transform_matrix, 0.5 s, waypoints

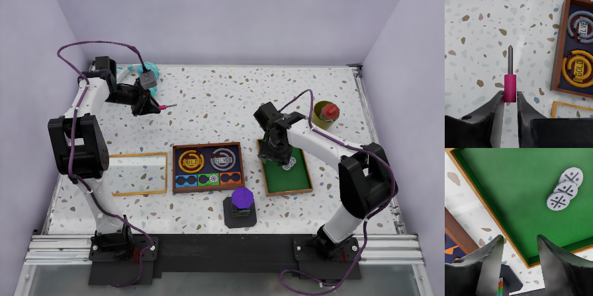R 272 -156 68, 27 -12 -96, -31 -95 3, 44. L 429 227 145, 23 -83 -51, -96 -27 2, 14. Camera -170 24 964, 48 -1 -88, 0 -100 1
right matrix: 0.912 -0.313 0.266 0.272 -0.292 -0.949 -0.117 -0.156 0.290 0.029 -0.957 0.068; gripper: 0.044
left matrix: 0.157 -0.961 0.226 0.429 -0.487 -0.275 -0.829 0.227 0.859 0.020 -0.512 0.145; gripper: 0.014

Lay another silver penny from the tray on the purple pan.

right matrix: 0.899 -0.335 0.281 0.284 -0.323 -0.942 -0.089 -0.215 0.295 -0.011 -0.956 0.057
left matrix: 0.155 -0.962 0.227 0.429 -0.486 -0.274 -0.830 0.227 0.860 0.018 -0.510 0.145; gripper: 0.000
